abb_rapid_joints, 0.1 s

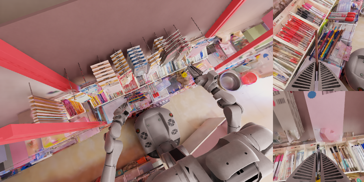R joints -94 3 28 -154 24 -44 15, 443 -319 456, 94 6 -34, 0 -98 -17, 9. L joints 95 64 -18 -134 -14 33 -31, 405 234 308, 50 -39 -77, -84 -45 -32, 6. Camera 251 209 1310, 21 -10 -97, -41 -91 0
T_ROB_R: MoveAbsJ [-94.0,2.8,28.1,-153.5,23.7,-43.5,14.6], vmax, fine, tool0;
T_ROB_R: g_MoveTo 9.3;
T_ROB_L: MoveAbsJ [94.9,64.2,-18.0,-134.0,-14.0,32.6,-30.6], vmax, fine, tool0;
T_ROB_L: g_MoveTo 6.5;

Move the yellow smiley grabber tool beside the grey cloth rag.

T_ROB_R: MoveAbsJ [-91.5,0.4,39.2,-148.3,29.0,-44.0,21.6], vmax, fine, tool0;
T_ROB_R: g_MoveTo 0.0;
T_ROB_L: MoveAbsJ [95.4,55.6,-16.3,-142.8,-14.7,46.6,-18.6], vmax, fine, tool0;
T_ROB_L: g_MoveTo 0.0;
